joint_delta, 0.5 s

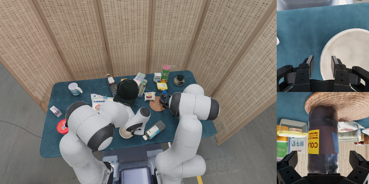R joints -2 24 -14 -140 122 114 -27, 557 -261 97, 76 56 -34, -60 80 -1, 85. L joints -53 7 9 -153 15 149 77, 283 1 58, 0 22 -98, 0 98 22, 30. Camera -159 -26 1237, 57 0 -82, 1 -100 1

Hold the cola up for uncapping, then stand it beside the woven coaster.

R513535516540525513506501 L485408495521476394510501
